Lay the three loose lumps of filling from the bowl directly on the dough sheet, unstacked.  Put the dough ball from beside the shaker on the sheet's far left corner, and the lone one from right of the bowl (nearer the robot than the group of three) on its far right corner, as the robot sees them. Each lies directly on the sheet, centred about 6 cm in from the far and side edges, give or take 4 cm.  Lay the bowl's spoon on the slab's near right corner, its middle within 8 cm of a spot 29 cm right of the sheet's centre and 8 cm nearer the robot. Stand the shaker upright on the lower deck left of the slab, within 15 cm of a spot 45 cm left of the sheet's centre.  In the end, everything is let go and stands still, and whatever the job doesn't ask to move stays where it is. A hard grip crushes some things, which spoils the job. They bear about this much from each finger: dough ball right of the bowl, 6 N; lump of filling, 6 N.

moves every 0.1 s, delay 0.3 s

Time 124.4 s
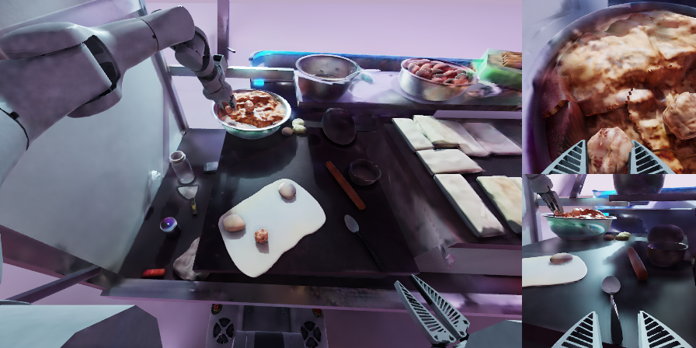C551 R588632276468521592595501532035e574553162 L465614439511584553597501477037e432518319 E500550

L501484495
L501484495
L501484495
L501486496
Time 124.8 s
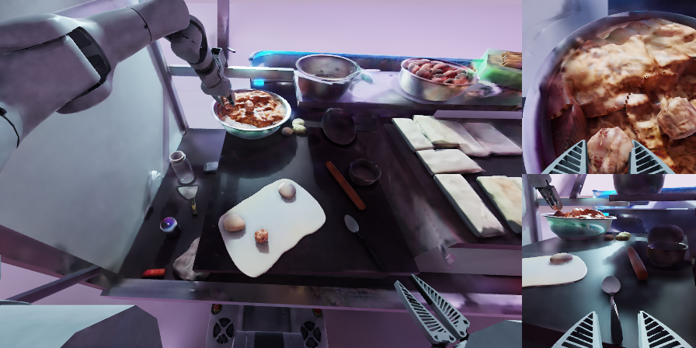C551 R588632276468521592595501532035e574553162 L465609438511584553597501477037e429516318 E500550

L501491498
L502496500e501495501
L503497501e502495501
L502496503
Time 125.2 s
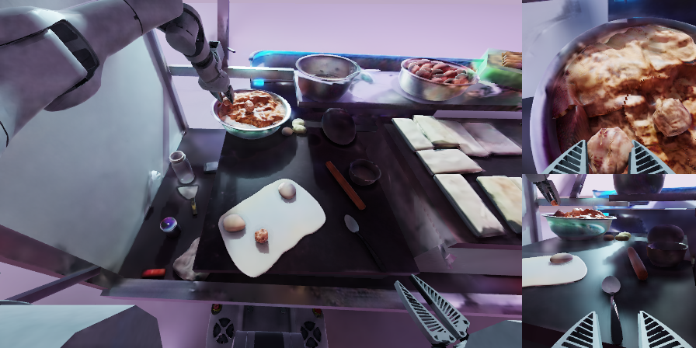C551 R588632276468521592595501532035e574553162 L464605436511584553597501477037e426514317 E500550

L503496502
L503498502
L502498502
L501499501
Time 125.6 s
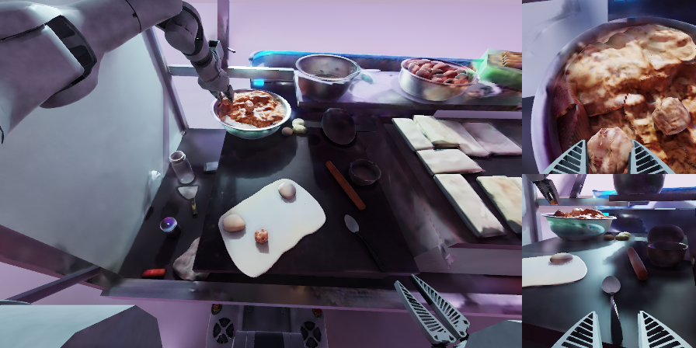C551 R588632276468521592595501532035e574553162 L464604435511584553597501477037e426513317 E500550

hold
hold
hold
hold
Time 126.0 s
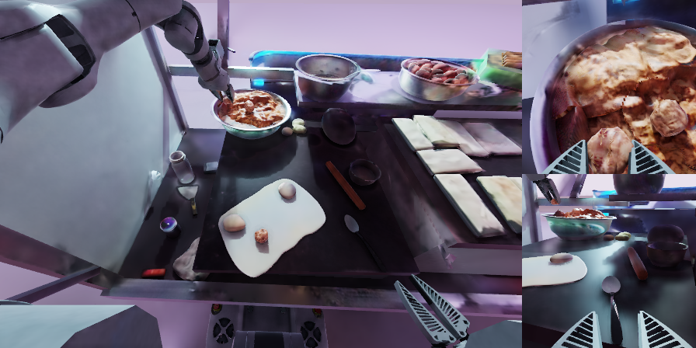C551 R588632276468521592595501532035e574553162 L465603436512584553597501477037e426513317 E500550

L503500499500501500500e501499501
L510497495500503500500e498497500
L518491489500506500500e493496498
L526488480500510501500e489494495
L532489469499512501500e485492493
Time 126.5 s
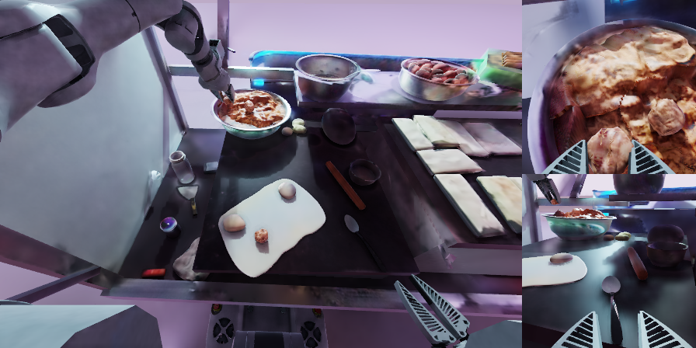C551 R588632276468521592595501532035e574553162 L467603434513584553597501475037e425512316 E500550

L534490459498514502500e483491491
L533492450497515502500e481491490
L531496441497516503500e480490488
L527500435496516504500e480490487
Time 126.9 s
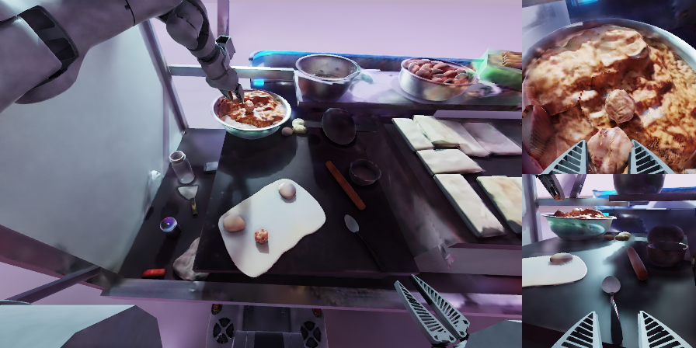C551 R588632276468521592595501532035e574553162 L478599425520584550593501463037e421510314 E500550

L523501432496516504500e481491486
L518504432496515504500e481492486
L512506435496514503500e483493487
L507506443496511503500e486495489
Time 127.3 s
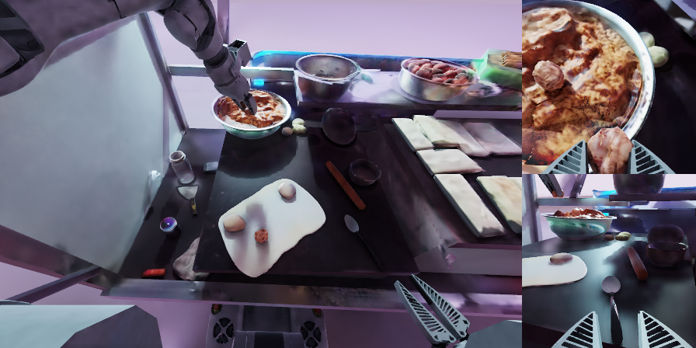C551 R588632276468521592595501532035e574553162 L492597398528587540581501441037e413506309 E500550

L503505455497508503500e490496492
L500504473498505502500e494498495
L498503489499503501500e498499498
L498502497
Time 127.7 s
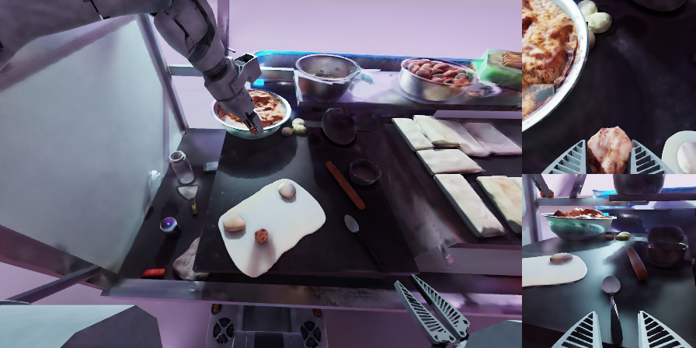C551 R588632276468521592595501532035e574553162 L496599375530590531571501429037e407504305 E500550

L497502499
L497502499
L498503499
L498503499
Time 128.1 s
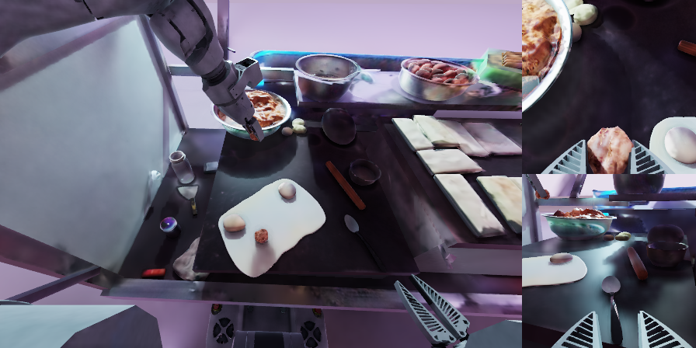C551 R588632276468521592595501532035e574553162 L496599372531590530569501428037e406503304 E500550

L498502500
hold
hold
hold
L502508494499502501500e501503502
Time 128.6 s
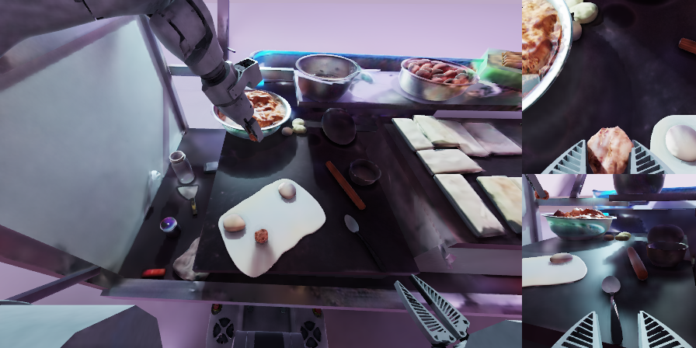C551 R588632276468521592595501532035e574553162 L496599372530591530569501427037e406504304 E500550

L509526476499507503500e501512505
L518547452498514505500e501523508
L526560430497520505500e501533509
L531562416497524503500e501539508
L534555408497525500500e501542506
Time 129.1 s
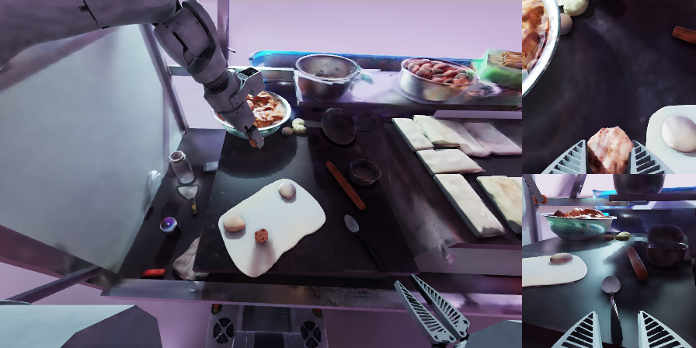C551 R588632276468521592595501532035e574553162 L497605366529592527564503423037e406506305 E500550

L533542410497522498500e501539503
L528528424497517497500e501532502
L520515452498511497500e501521501
L511505480499505498500e501510501
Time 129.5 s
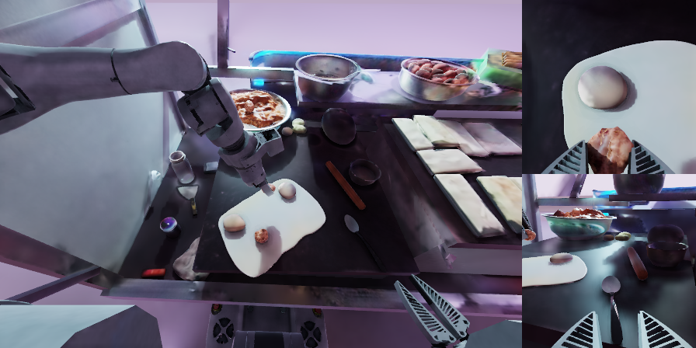C551 R588632276468521592595501532035e574553162 L507628334531594516536504407037e407519307 E500550

L505500495
L503499501
L502499501
L502499501
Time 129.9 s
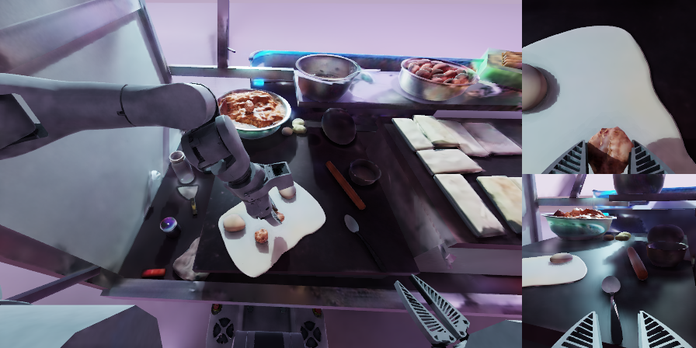C551 R588632276468521592595501532035e574553162 L512633318535593509523501403037e407527308 E500550

L502499501
hold
hold
L501506501
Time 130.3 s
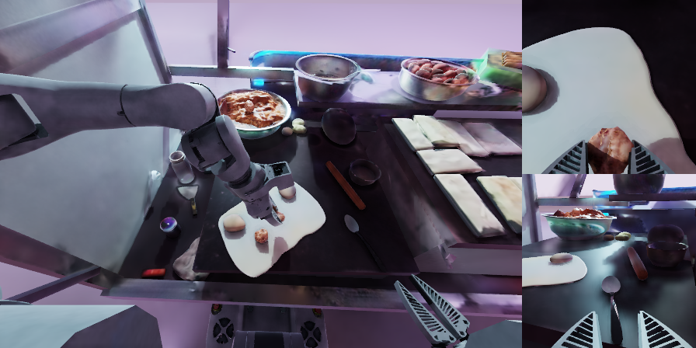C551 R588632276468521592595501532035e574553162 L512633318535593509523501403037e407527308 E500550

L501512501
L501516500
L501517499e504501503
L501513499e504497504
L502505504
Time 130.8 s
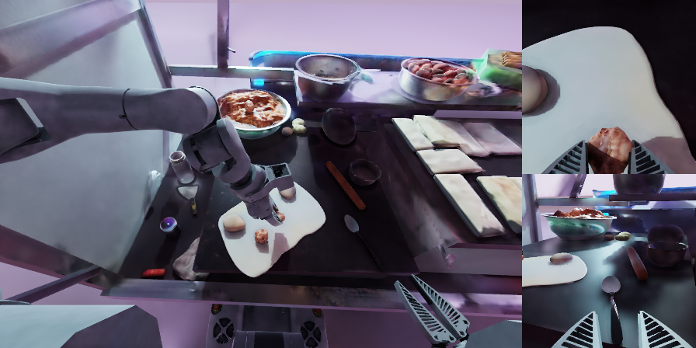C551 R588632276468521592595501532035e574553162 L513636318536593510523502403037e407528308 E500550

L501504504
L500504501500499500519
L500503500500499500519
L500502499500500500512
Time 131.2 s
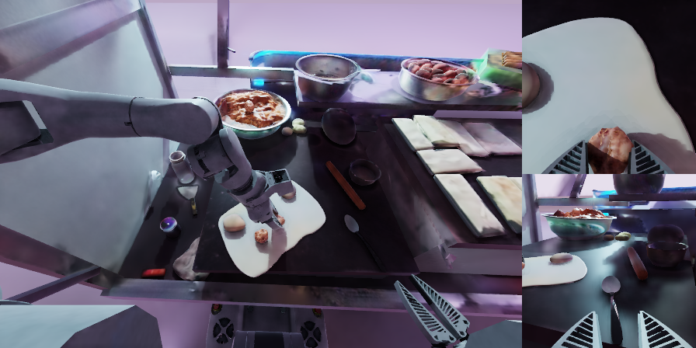C551 R588632276468521592595501532035e574553162 L513640318536593509523501403037e408529308 E500550

L500502498
L500502498
L500502498
hold
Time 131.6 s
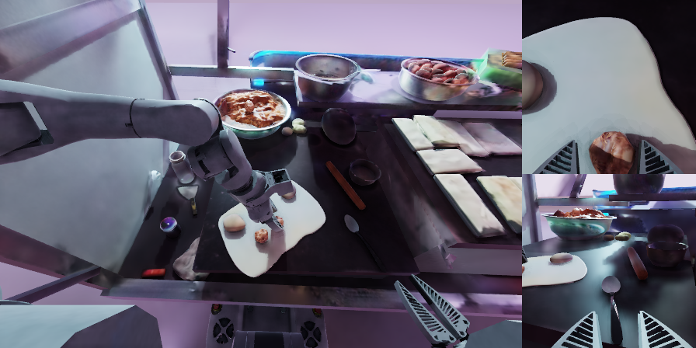C551 R588632276468521592595501532035e574553162 L513640319536593510523502403055e408529308 E500550

L499495500
L498489500
L496485501e497482499
L495484503e497480499
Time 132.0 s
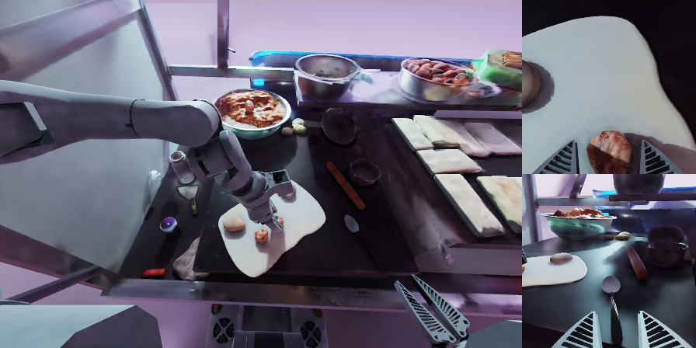C551 R588632276468521592595501532035e574553162 L513640318536593509523501403055e408528308 E500550

L496483504
L497489503
L497490502
L496487502
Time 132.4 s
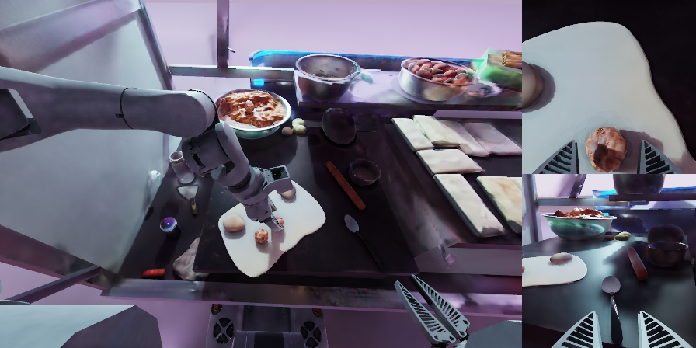C551 R588632276468521592595501532035e574553162 L512634317536593509523501403055e407523308 E500550

L495484503
L494484503e497481497
L494484503e497480497
L498488503
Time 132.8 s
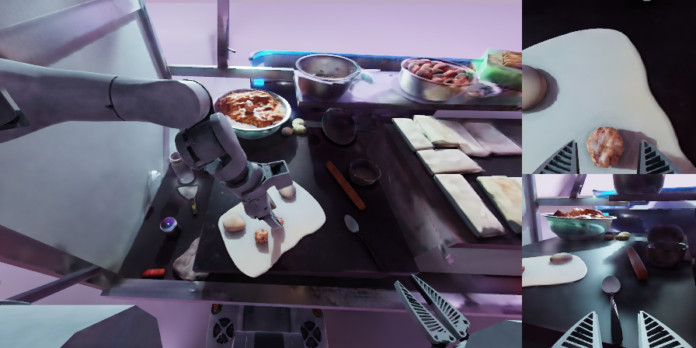C551 R588632276468521592595501532035e574553162 L511630317536593509523501403055e406520307 E500550

L499495503
hold
hold
hold
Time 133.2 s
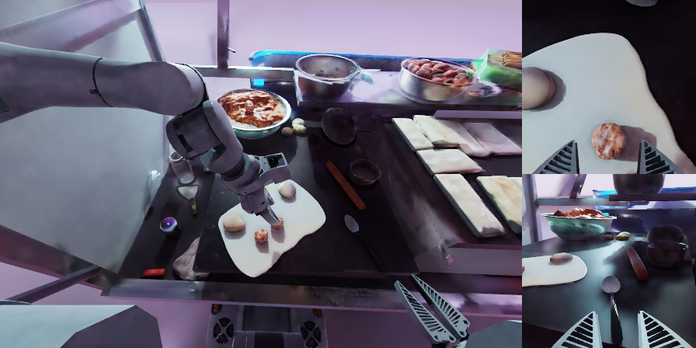C551 R588632276468521592595501532035e574553162 L510626317536593510523501403055e405515306 E500550

L501499506500499500500e500500501
L504497521502497499500e502501502
L508493543504493498500e504502504
L511490564506490497500e506504506
L512486581508487495500e508506508
L510481592509484494500e510508509
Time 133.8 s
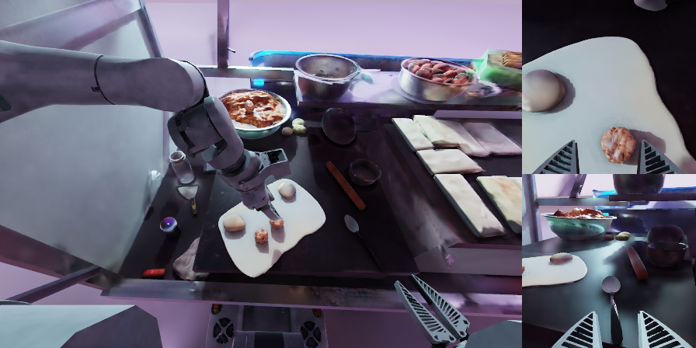C551 R588632276468521592595501532035e574553162 L511625325536592514528503404055e406515307 E500550

L506476599509482494500e512509510
L500474605509481494500e514510511
L492474605508479493500e514512511
L484474601506478492500e514513510
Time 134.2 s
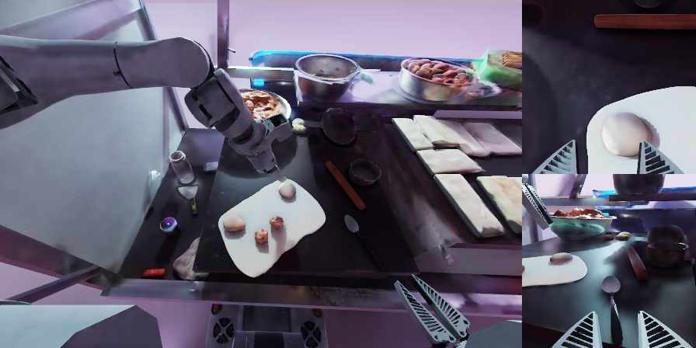C551 R588632276468521592595501532035e574553162 L515616361538586533548512413055e409518309 E500550

L475477594505477492500e513513509
L468484585503477492500e513513508
L462490575502478492500e513514508
L459497563501479493500e511514506
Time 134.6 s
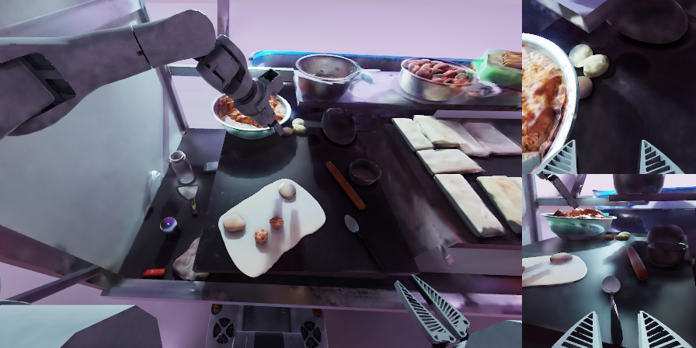C551 R588632276468521592595501532035e574553162 L510604402534578552573513433055e415522313 E500550

L459504550499481494500e511513506
L462509538498484495500e510511505
L467512527498487496500e507510504
L475512517498490496500e505508502
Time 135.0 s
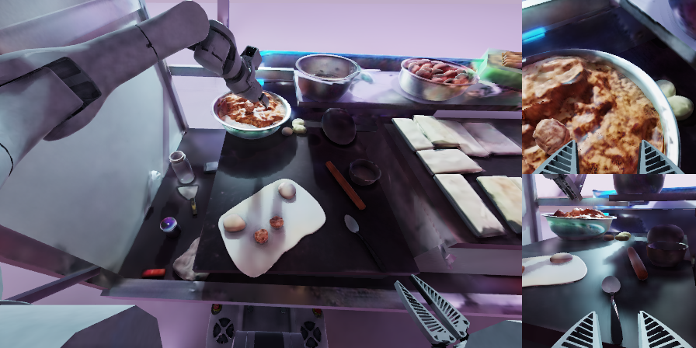C551 R588632276468521592595501532035e574553162 L495601429525574563590506457055e419526315 E500550

L485508510498494498500e503505502
L494504505499497499500e502502502
L500502500
L500502499
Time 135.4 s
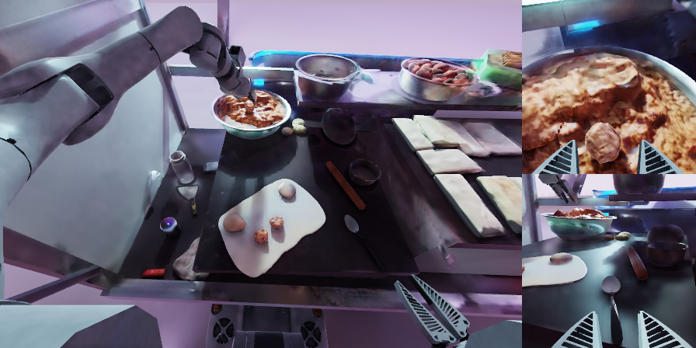C551 R588632276468521592595501532035e574553162 L484604437519574564596501470055e421529316 E500550

hold
hold
hold
hold
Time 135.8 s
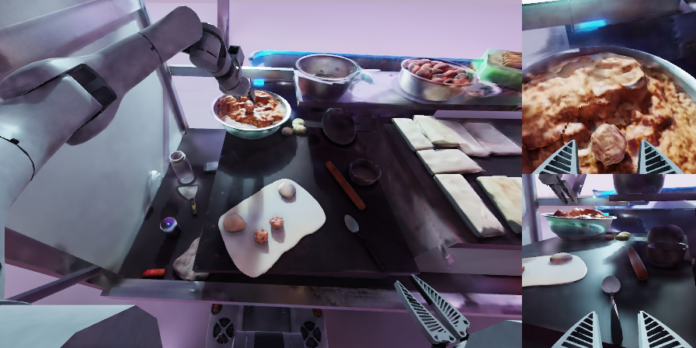C551 R588632276468521592595501532035e574553162 L485604437519575564596501471055e422529316 E500550

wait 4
L501505505500500500495
L502509509500500500495
L504510511
L505507510
L505506509
L504506509
L504505508
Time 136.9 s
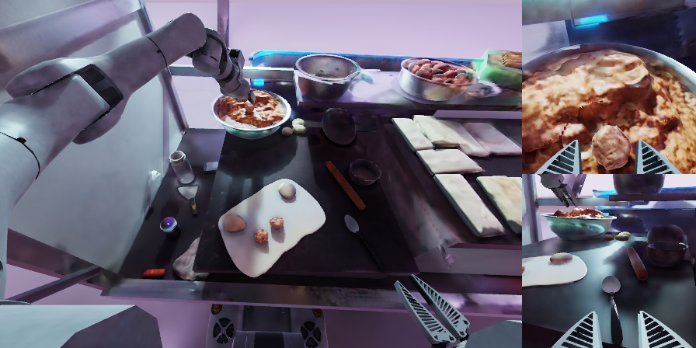C551 R588632276468521592595501532035e574553162 L485608440519575564596500471050e426529317 E500550

L503504507
L503504505
L502505504
L502505503
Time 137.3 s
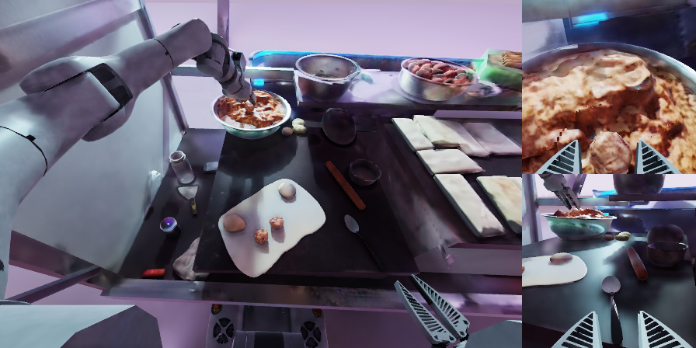C551 R588632276468521592595501532035e574553162 L486610443519575564596500471050e429529318 E500550

L501506502
L501506502
L501506501
L502505501
